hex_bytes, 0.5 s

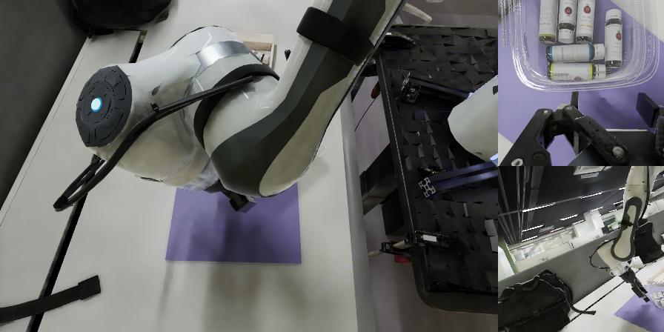R -23 506 219, 30 93 20, 59 -1 -81, 71. Camera 566, 0 89 45, 100 0 0

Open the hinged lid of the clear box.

7FE8037FC800800800341
